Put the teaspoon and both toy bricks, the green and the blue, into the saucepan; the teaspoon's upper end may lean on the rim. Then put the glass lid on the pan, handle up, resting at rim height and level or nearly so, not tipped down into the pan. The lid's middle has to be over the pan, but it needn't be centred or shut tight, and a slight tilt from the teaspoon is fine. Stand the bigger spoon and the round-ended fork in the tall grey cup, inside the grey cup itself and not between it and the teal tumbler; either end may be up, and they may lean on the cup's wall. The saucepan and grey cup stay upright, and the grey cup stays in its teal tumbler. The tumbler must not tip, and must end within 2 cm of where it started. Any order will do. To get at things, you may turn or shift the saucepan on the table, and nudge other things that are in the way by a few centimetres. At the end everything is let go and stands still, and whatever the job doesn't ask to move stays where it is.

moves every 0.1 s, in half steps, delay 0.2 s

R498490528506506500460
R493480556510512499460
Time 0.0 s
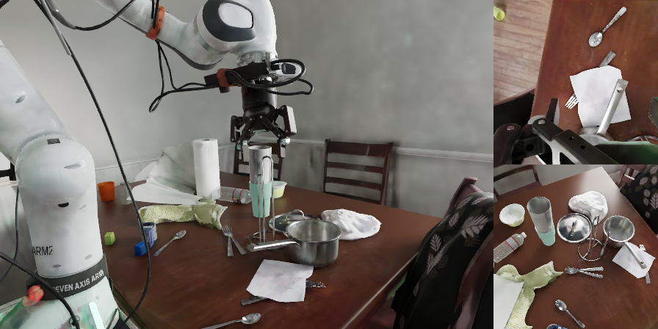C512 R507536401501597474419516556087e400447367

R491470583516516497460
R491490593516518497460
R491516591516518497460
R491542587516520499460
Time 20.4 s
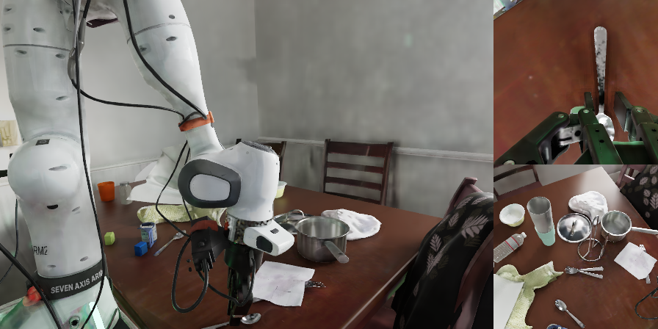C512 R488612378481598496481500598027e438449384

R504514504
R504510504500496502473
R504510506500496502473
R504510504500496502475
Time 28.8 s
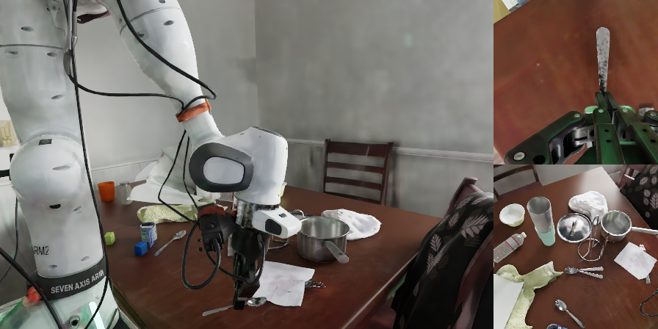C512 R492599380480598494479501598005e429447380

R478484497500506502495
R480488497500506504495
R486486499
R492486500
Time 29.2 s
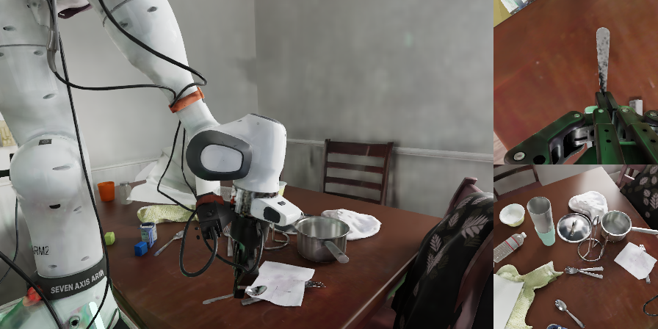C512 R491598379479598495481501598005e424446377

R496490500
R498494502
hold
hold
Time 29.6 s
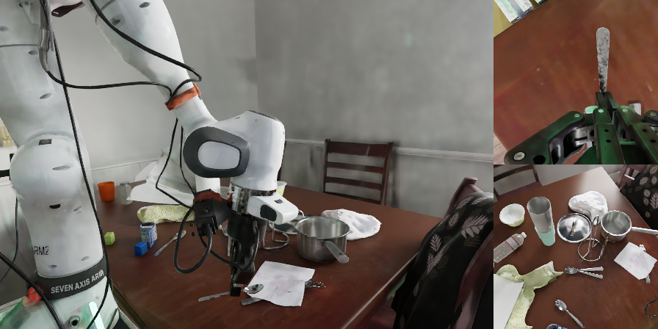C512 R489596379479598496482500598005e422446375

hold
R502504500
R502504500
R502504500
R502504500
R502504500
R502504500
R525468523502488496495
R549430547506474494495
R571400574512460491495
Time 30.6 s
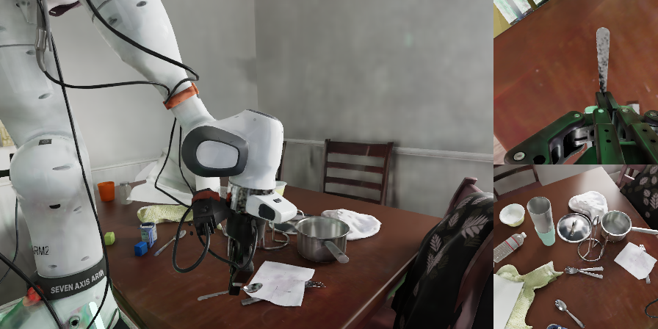C512 R490595380479598496480500598005e420446374

R585382589515452489495
R586382595517448489495
R584388595517446489495
R578402594517444491495
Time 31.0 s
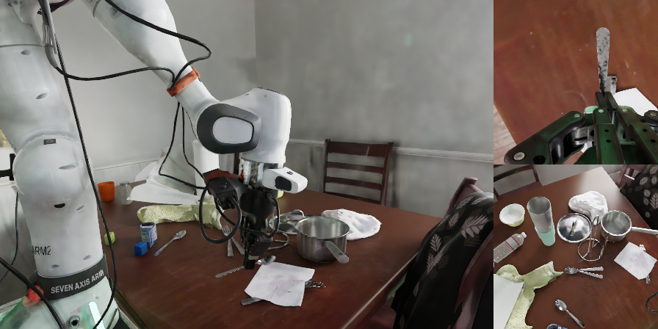C512 R501582390485599496462498593005e417445374

R575412590517444491495
R571430584517446491495
R567446580516450493495
R567466576514452493495
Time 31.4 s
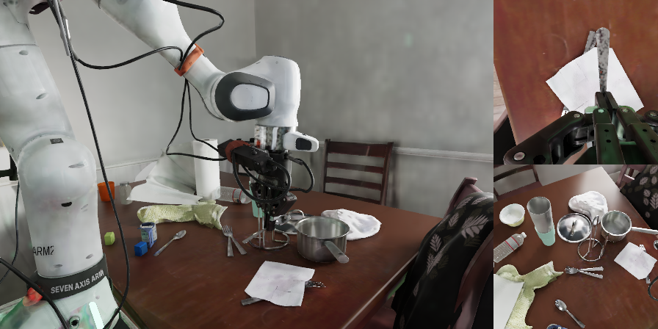C512 R513568405493600501436495577005e417445374

R569482576512452493495
R571498578512454493495
R577510582512456493495
R581518579512460491495
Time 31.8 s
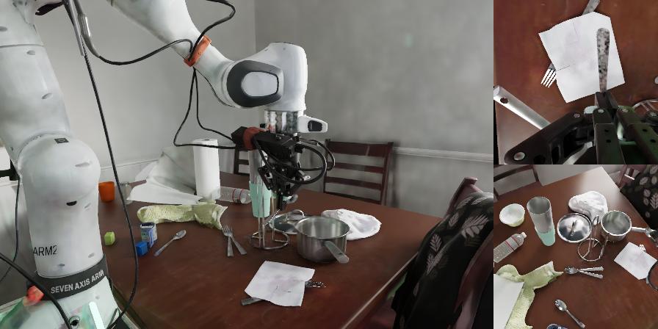C512 R520564416496600506421493560005e421446378

R585526577509462489495
R587530577509464489495
R585532577509466489495
R585534577509468489495
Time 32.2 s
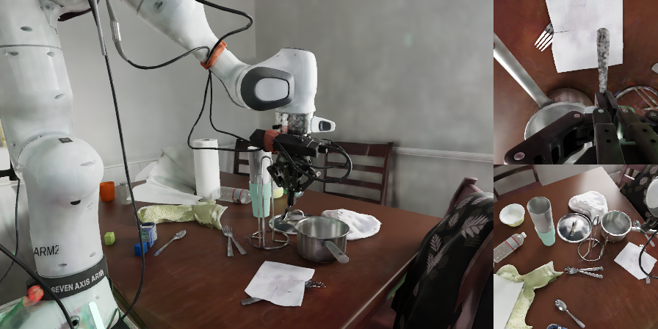C512 R528567425497600509412493547005e428447385

R585536579509468489495
R583538579509468489495
R583540579509468489495
R585544579509470489495
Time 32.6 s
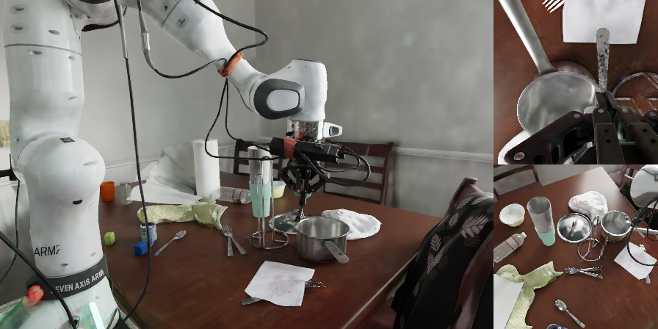C512 R536571436499599513406495533005e436450394

R583546577509472489495
R580550569507474490495
R576552562508476492495
R561562542508484494495
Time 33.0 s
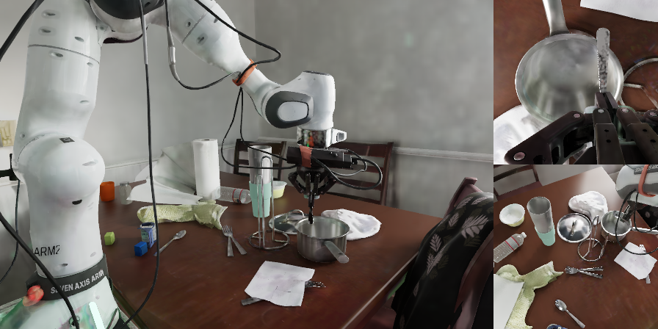C512 R544577446500599515402497519005e444455403

R546570525506490494495
R535584514506494494495
R529586508506496494495
R525570509506496496495
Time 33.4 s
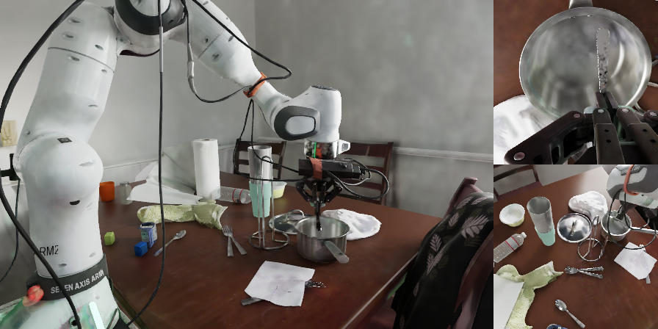C512 R548587451500599516401498513005e451461409

R524560507506498496495
R525550509506498496495
R525542509506498494495
R525538509506498494495
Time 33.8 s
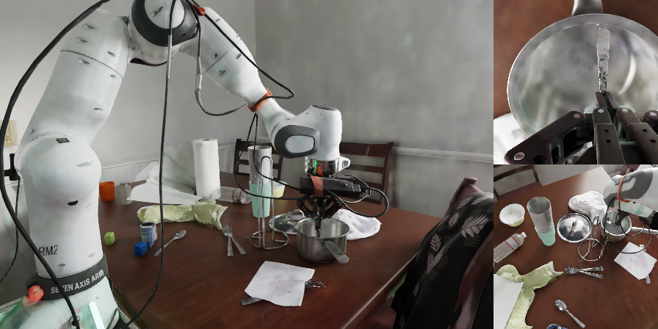C512 R548597450499599516401497513005e455465412

R525534509506498494495
R522526507508498496495
R522522507508498496495
R522520507506498496495
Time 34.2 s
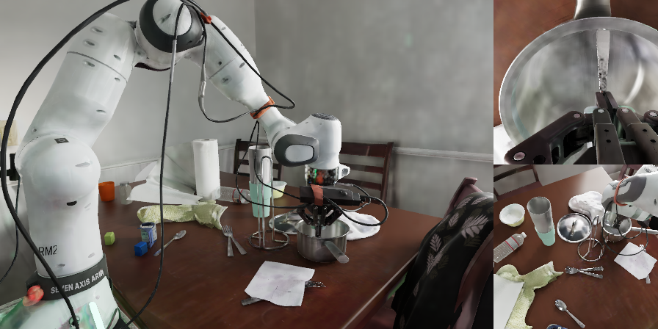C512 R548602451500599516401498513005e457468413

R522520507506498494495
R522520507506498494495
R520518507506498494495
R522514507506500496495
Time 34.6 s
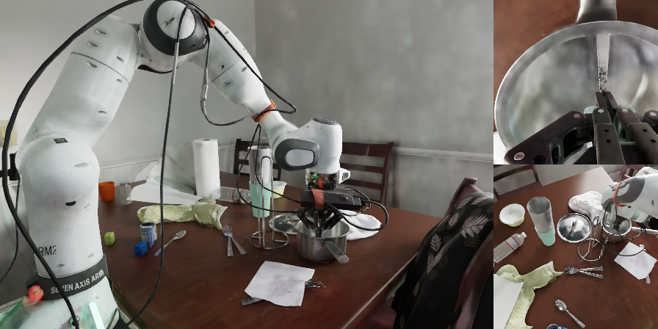C512 R548604451500599516401498513005e458469414

R522510507506500496495
R520510505506500496495
R520510505506498496515
R518508505506498496515
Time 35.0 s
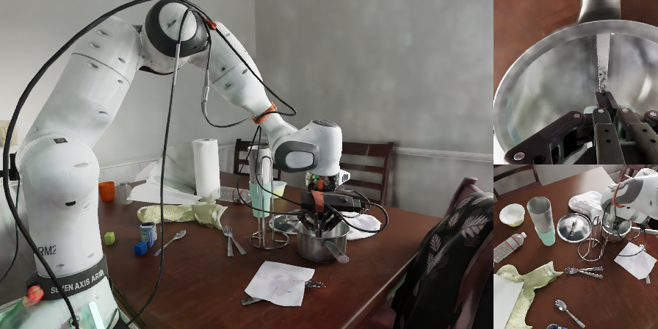C512 R549605451500599516401498513005e459470414

R518508505506498496514
R516508503504500496506
R512504503
R506500504
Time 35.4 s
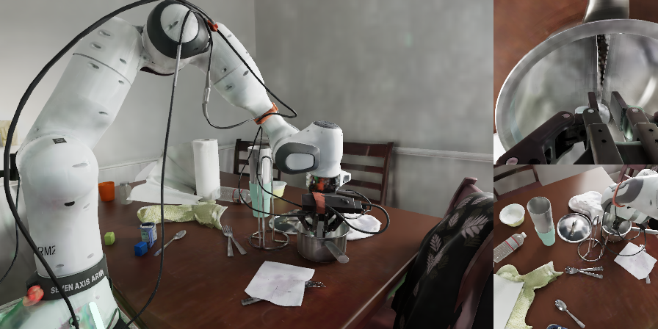C512 R550606451501598518401499512020e460470414

R502498504
R500496502
hold
hold
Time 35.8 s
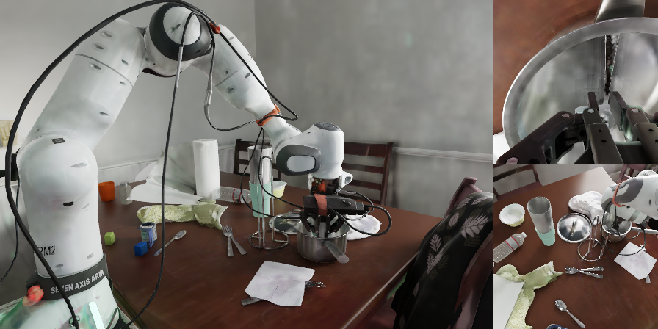C512 R551606452502598518401500512020e461471414

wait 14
R498448498
R498400498
R477360489
R451338483496502504500
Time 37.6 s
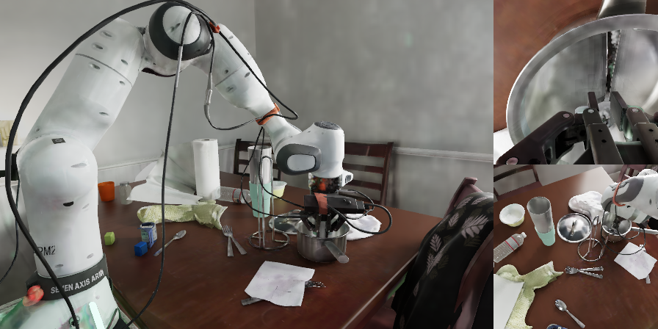C512 R553603452503598518401501512020e458468413

R410348469492504506500
R377366457490504507500
R394416464490504507530
R380430465490504507530
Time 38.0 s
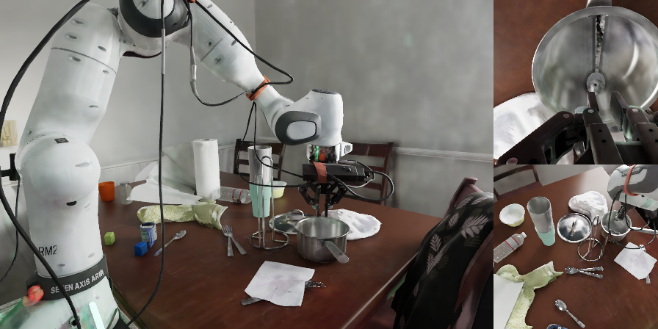C512 R548580449504599517401501512020e448459405

R371434462486506507528
R372440466484506507519
R374440471486506507510
R384444477488506507500
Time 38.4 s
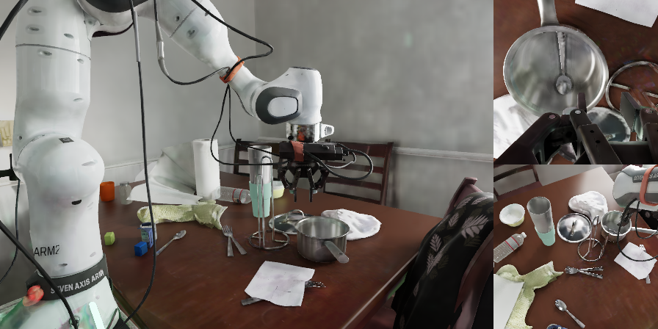C512 R532570445502599511401500513048e435450395

R389456483488508505500
R391464488486508505500
R389470495484506503500
R390480505482506503500
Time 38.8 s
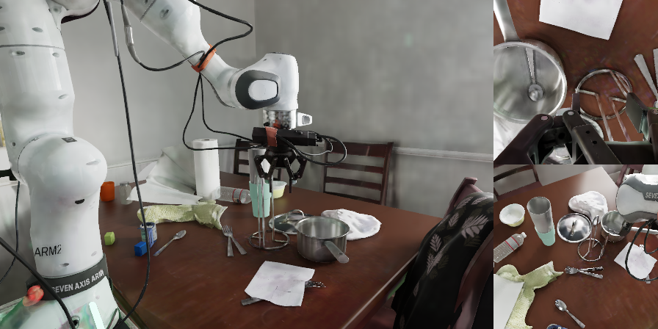C512 R515563443499600506401498516050e423446384

R392488510482506503500
R397492512482508503500
R403502518480508503500
R407508522478508503500
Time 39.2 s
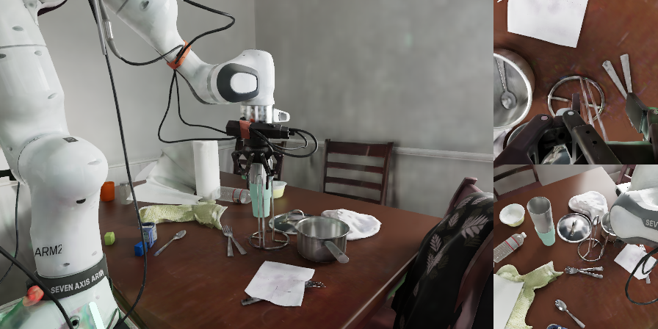C512 R501562445497600500402497517050e417445380

R409514525476508503500
R416520529474508504500
R420526533472508504500
R426530536472506504500
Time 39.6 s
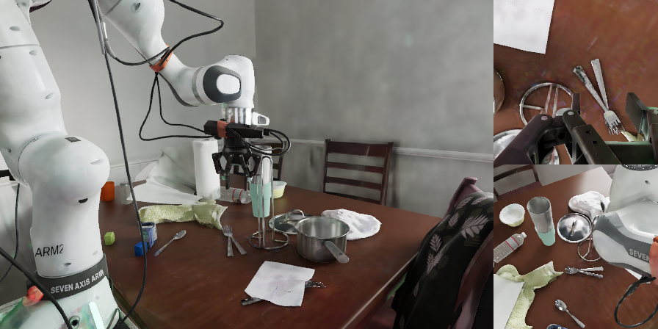C512 R485564450493599490402495520050e415445380

R432538542468506504500
R439542546466508504500
R445542553464508504500
R451546559460508506500
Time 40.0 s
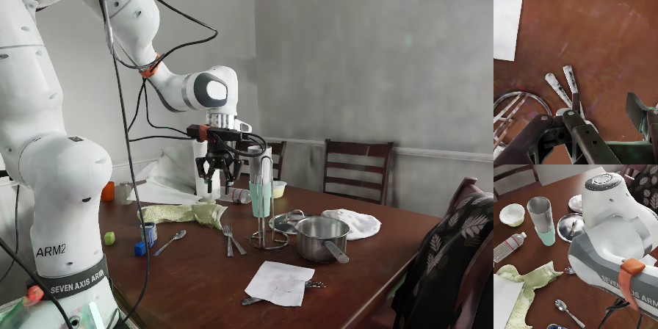C512 R473569455490598481403495523050e416445385

R456548565458508508500
R460550567456510509500
R464554570452510509500
R464558574449512511500
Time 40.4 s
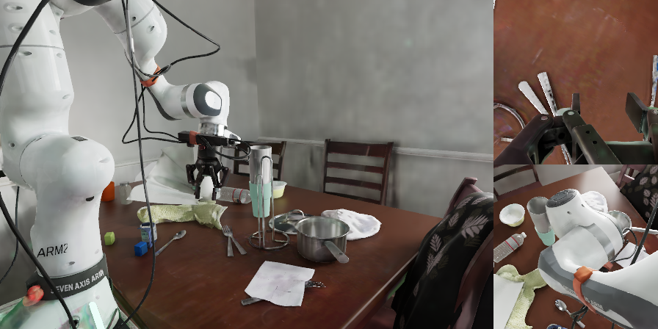C512 R463576462485592463404495526050e423449400

R467560580445512511500
R469564584443512511500
R469568588445512511500
R469570588447512511500
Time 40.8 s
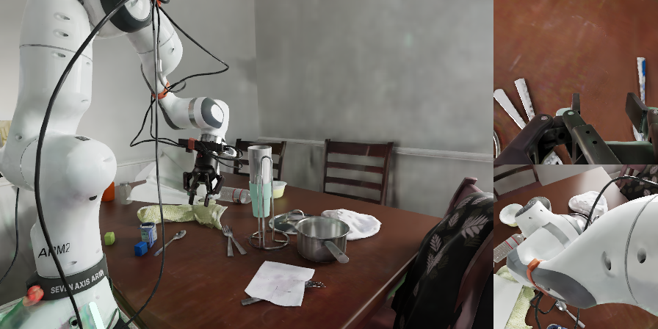C512 R456583470478579443405496531050e430459420

R465570588454512509500
R463568586462510506500
R465560580468508506500
R472546566474506504500
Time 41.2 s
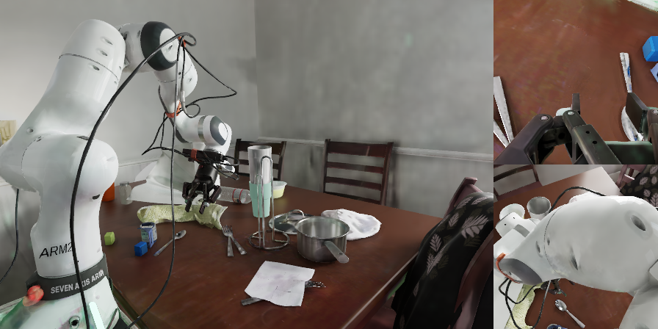C512 R450593480472566430406497534050e436475437

R475536556480506501500
R479528547486506499500
R480522541488506499500
R480518535490506497500
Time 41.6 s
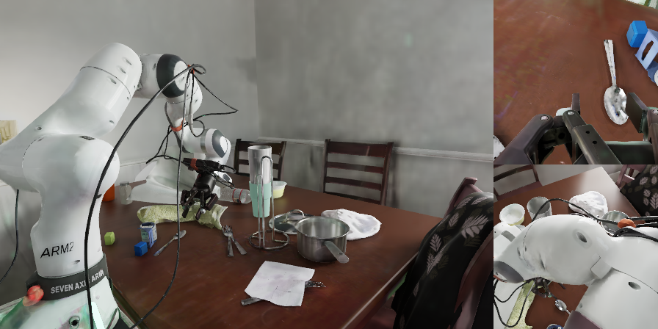C512 R447598486470560426406497535050e438485445

R482516529490504497500
R483516525492504496500
R485514523492504496500
R485514521492504496500
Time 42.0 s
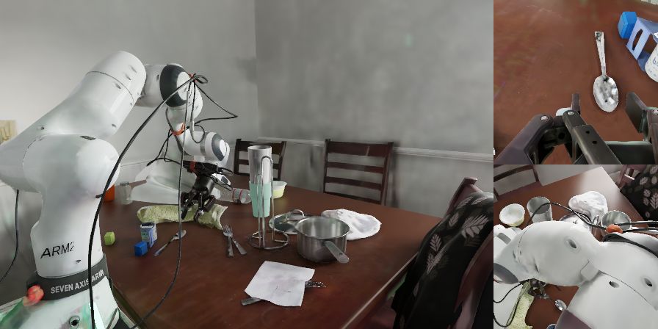C512 R444601490470559425407497536050e438490448

R485514519492504496500
R487512517492504496500
R489508513492504496500
R492506508492504498500
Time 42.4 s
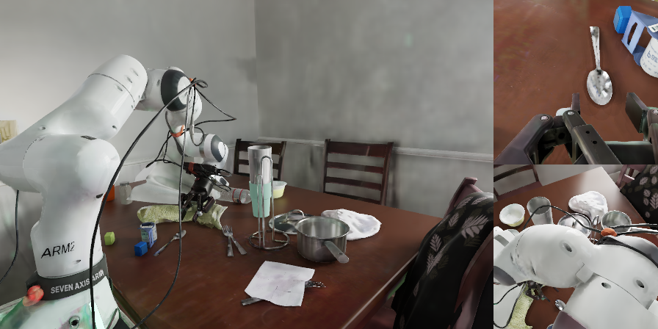C512 R443602492470559425407498536050e437492450

R494504508492504498500
R494502506492504496500
R494502506492504496500
R496504506494504498500
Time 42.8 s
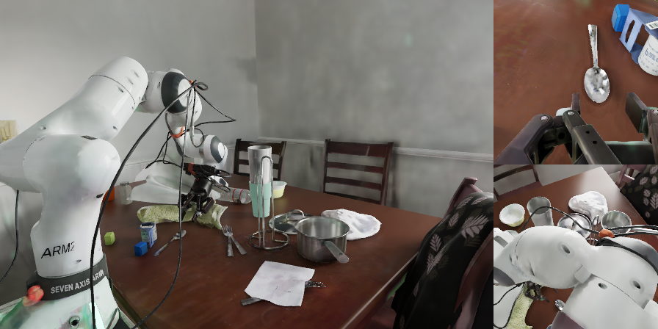C512 R443602492470558425407498536050e437494450

R496504506
R498504504
hold
hold
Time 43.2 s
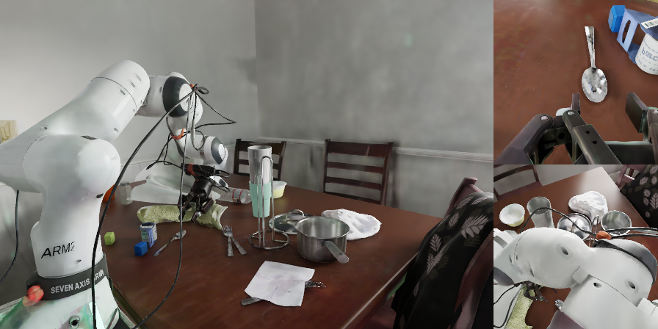C512 R442603493469556424407500538050e437496451

hold
R500496498
hold
hold
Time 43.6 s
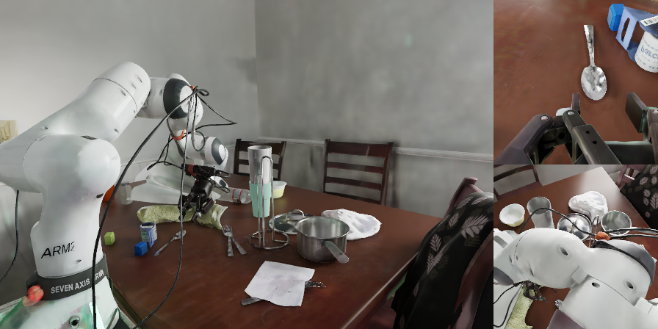C512 R442603493469556423407500538050e438497452

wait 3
R493514476
R485532457
R481544445
R480552441
R483542451
R488530463
R494516474506500498500
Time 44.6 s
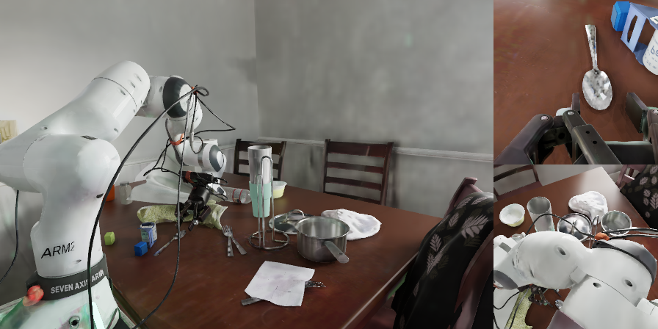C512 R439611485468554422407500538050e437496451

R497508484506500498500
R499506488506500498500
R500506492506500498500
R502506494506500498460
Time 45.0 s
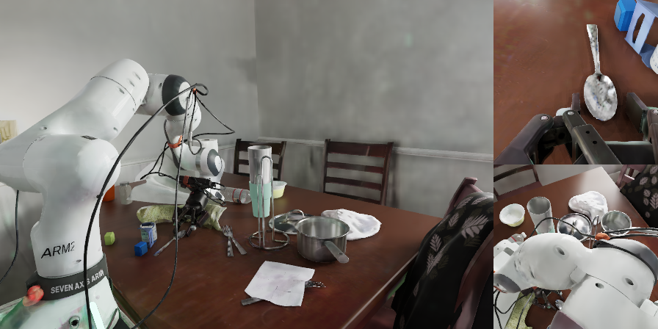C512 R438612484469555422407500538050e437495451

R502506494506500498460
R502506494506500498460
R502506494504500498462
R504508494504500500468
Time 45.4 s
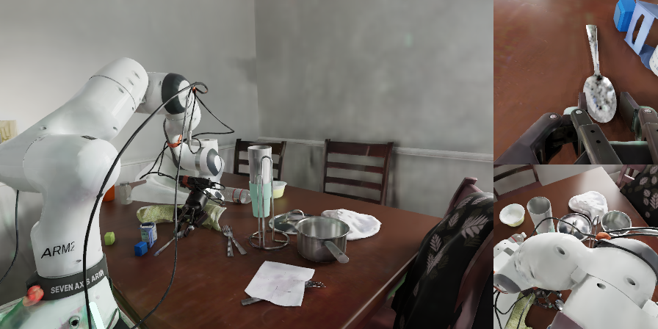C512 R438611484469556423407500538032e437494450

R504508496502500500468
R504508498502500500468
R504508498
R504508500
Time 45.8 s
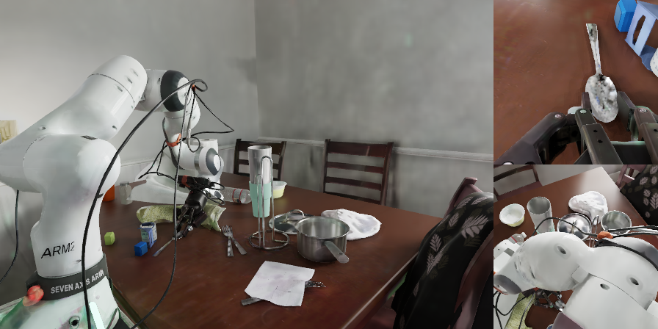C512 R438611483469556424407500538032e437492450

R504508500
R504508500
R504484500
R504462500
R504414502
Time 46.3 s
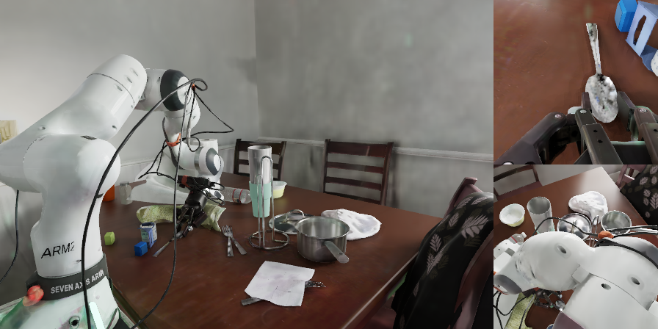C512 R438611483469557424408500538032e437491449

R502368502
R500376500
R496402496
R491440490
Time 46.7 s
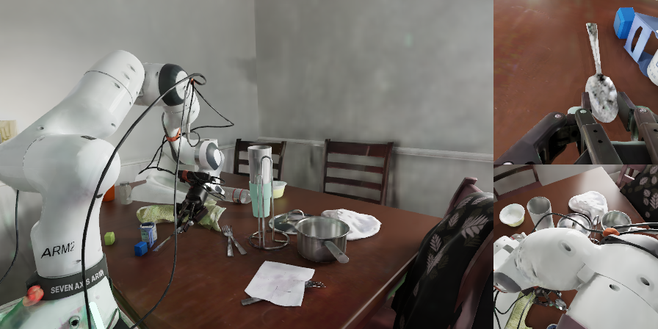C512 R439602484469558425408500538032e436487447

R489468487494498504490
R491484490494498504490
R494492498
R496494504
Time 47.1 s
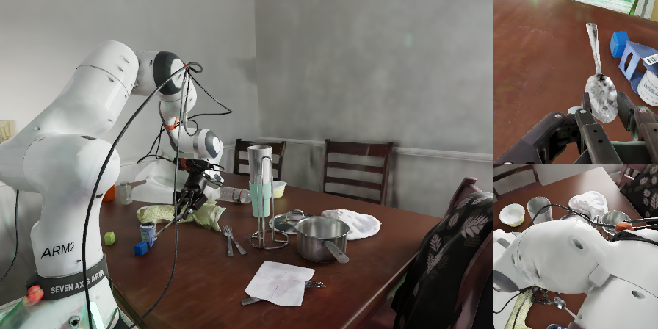C512 R439595482469558424407500538032e435482444

R498496508
R502498508
R502498508
R504498508
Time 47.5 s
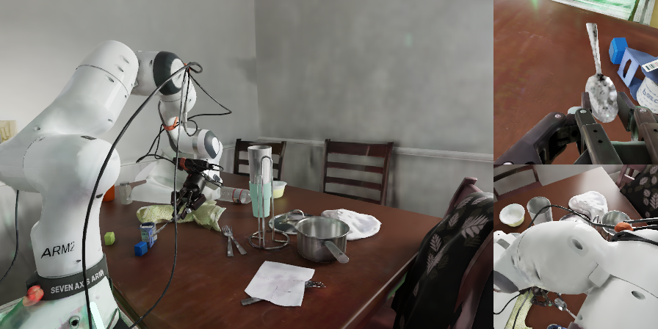C512 R438595482469557423407500537032e435482444

R504500508
R502500506
R502502502
R502504500
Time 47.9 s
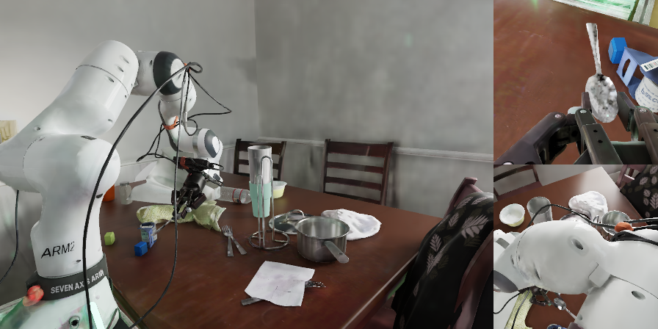C512 R438594483469557424407500537032e435482444

R500506500
R500506500
R500504500
hold
hold
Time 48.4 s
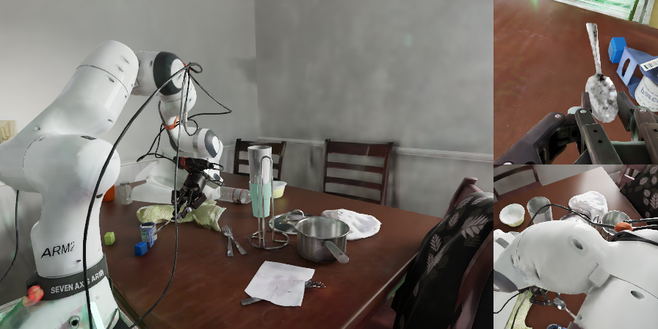C512 R438594483469557424407500537032e435482444

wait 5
R526460506506500498490
R553420515514500495490
R579386521520500493490
R599362522525500490490
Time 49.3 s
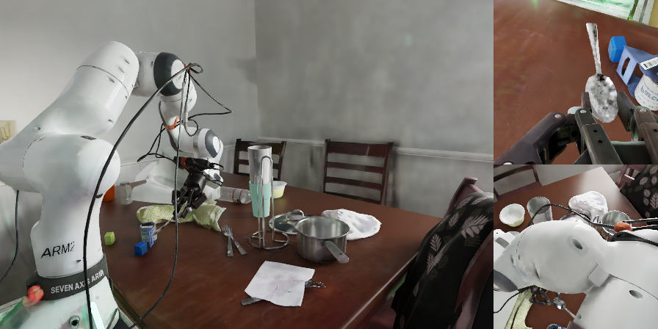C512 R441591485469559425407499537032e436480442

R603354520529498490490
R601356518529498490490
R595360516527498490490
R591366517527496490490
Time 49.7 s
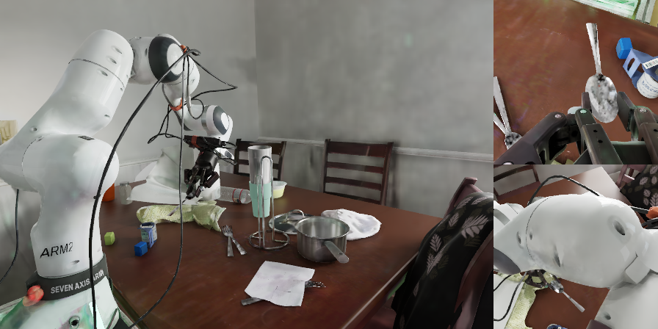C512 R456570490471570435408497538032e436472436

R587368519527496488490
R583366521527496488490
R579364521527496488490
R580362523529496488490
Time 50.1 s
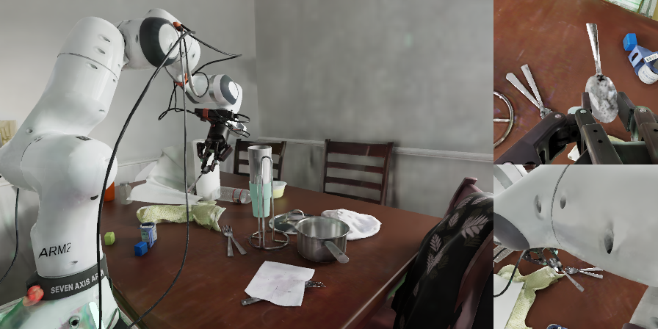C512 R468550494474580446407496537032e436466429

R578360527529496486490
R578360531531496486490
R578362537533496486490
R581364541537496484490
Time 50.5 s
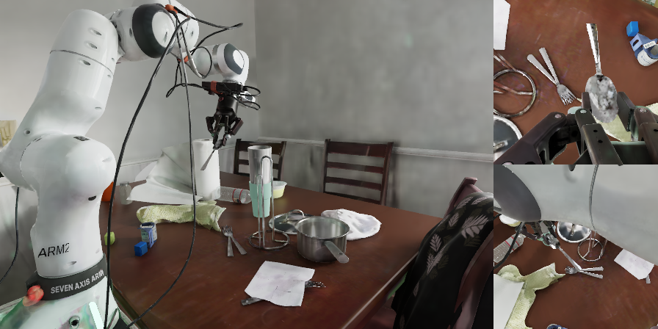C512 R479529499480589459407495535032e437463425

R583374551541496482490
R586380561547498481490
R582408569549498481490
R579432573549498481490
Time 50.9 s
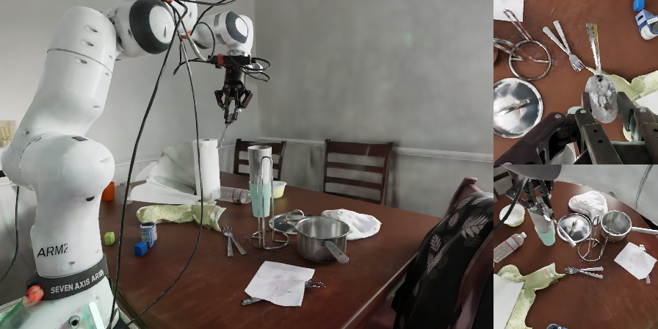C512 R488512505487596474406496534032e437462422

R575458576551496481490
R573476578551496479490
R564494570549496481490
R553506555543498483490
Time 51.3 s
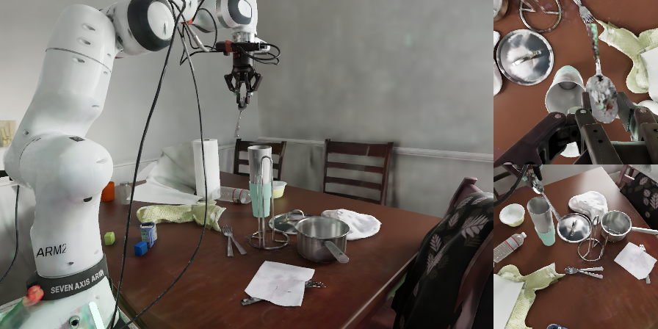C512 R500502517497600499405497532032e438460420

R540512540537498486490
R525510519525498490490
R517512509521498491490
R512512507520498493490
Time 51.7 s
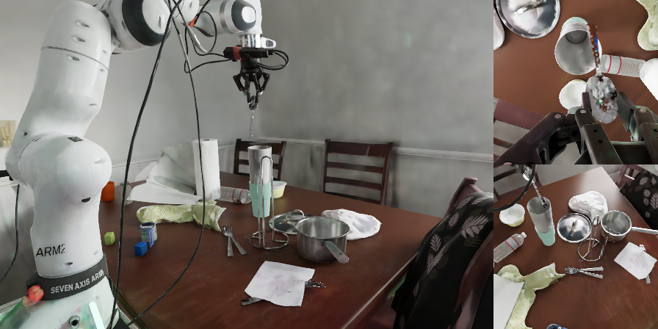C512 R507503526504598517405498530032e437459417

R512514507518498493490
R510514503516498493490
R510514501516498493490
R510512501516500493490
